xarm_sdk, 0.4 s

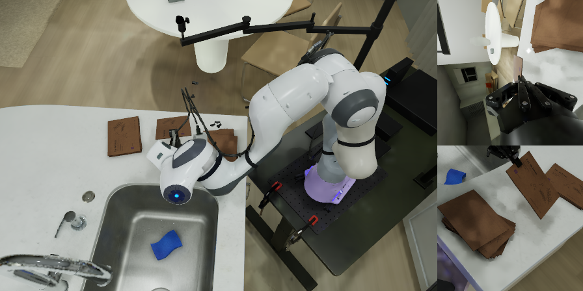R 437 -382 153, -40 -77 -49, 22 44 -87, 2. Camera 681 196 1039, -33 -44 -84, -81 59 1
arm.set_servo_cartesian([436.9, -382.5, 153.1, -119.4, -0.2, 152.4])
arm.set_gripper_position(20)

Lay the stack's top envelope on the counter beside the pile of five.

arm.set_servo_cartesian([473.7, -424.3, 137.8, -119.9, -0.1, 153.9])
arm.set_gripper_position(2)
